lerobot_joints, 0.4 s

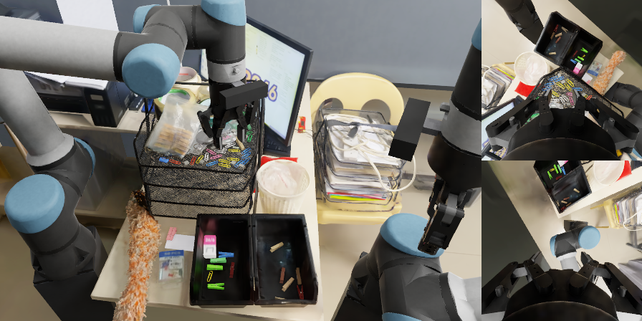R joints -160 -141 105 -49 -90 19, -128 -327 409, 0 -8 -100, 91 -41 3, 85. L joints -198 -100 107 -98 -93 58, 155 -8 299, -5 -4 -100, -59 81 0, 48. Camera -448 -87 794, 73 6 -68, 10 -99 2
{"right_j1.pos": -160.4, "right_j2.pos": -141.2, "right_j3.pos": 104.8, "right_j4.pos": -48.8, "right_j5.pos": -90.2, "right_j6.pos": 19.1, "right_grip.pos": 100, "left_j1.pos": -197.7, "left_j2.pos": -100.5, "left_j3.pos": 106.6, "left_j4.pos": -98.0, "left_j5.pos": -93.0, "left_j6.pos": 58.4, "left_grip.pos": 56}

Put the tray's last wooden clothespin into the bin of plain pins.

{"right_j1.pos": -160.4, "right_j2.pos": -141.2, "right_j3.pos": 104.8, "right_j4.pos": -48.8, "right_j5.pos": -90.2, "right_j6.pos": 19.1, "right_grip.pos": 100, "left_j1.pos": -190.6, "left_j2.pos": -94.4, "left_j3.pos": 102.5, "left_j4.pos": -99.2, "left_j5.pos": -93.3, "left_j6.pos": 73.0, "left_grip.pos": 56}
